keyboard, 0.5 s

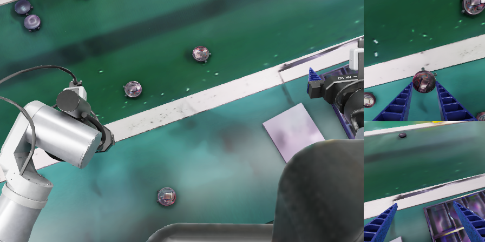R 345 856 340, -10 60 79, 99 -1 13, 103. L -202 897 171, -2 98 17, 99 0 12, 41. Camera 950, 0 97 24, 100 0 0

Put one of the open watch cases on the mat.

L> d130 f8 s51 e6 x11
